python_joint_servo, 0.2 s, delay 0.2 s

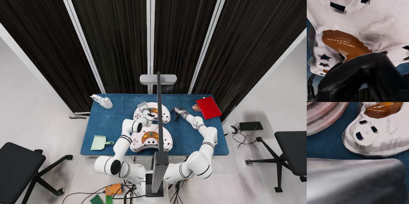R joints 48 -99 37 -38 16 -12 -90, 530 -180 18, -20 61 -77, 97 24 -7, 75, tips -19 81 133, -29 142 144, -35 81 101, -52 80 94, -58 82 63. L joints -104 -111 14 -34 -72 38 46, 573 49 57, 19 -54 -82, 91 40 -6, 53, tips 11 85 132, 24 128 148, 29 81 93, 42 77 76, 60 72 74. Camera -174 23 1278, 56 -1 -83, 1 -100 2
right.servo_j([0.831, -1.734, 0.640, -0.666, 0.276, -0.206, -1.563])
right.gripper.move(0.075)
right.move_thumb(-0.019, 0.081, 0.133)
right.move_index(-0.029, 0.142, 0.144)
right.move_middle(-0.035, 0.081, 0.101)
right.move_ring(-0.052, 0.080, 0.094)
right.move_little(-0.058, 0.082, 0.063)
left.servo_j([-1.809, -1.944, 0.251, -0.600, -1.260, 0.671, 0.808])
left.gripper.move(0.053)
left.move_thumb(0.011, 0.085, 0.132)
left.move_index(0.024, 0.128, 0.148)
left.move_middle(0.029, 0.081, 0.093)
left.move_ring(0.042, 0.077, 0.076)
left.move_little(0.060, 0.072, 0.074)

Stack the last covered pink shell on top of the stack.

right.gripper.move(0.080)
right.move_thumb(-0.019, 0.082, 0.133)
right.move_index(-0.029, 0.141, 0.144)
left.servo_j([-1.841, -1.870, 0.249, -0.701, -1.252, 0.676, 0.777])
left.gripper.move(0.065)
left.move_thumb(0.011, 0.084, 0.133)
left.move_index(0.024, 0.129, 0.148)
left.move_middle(0.029, 0.081, 0.092)
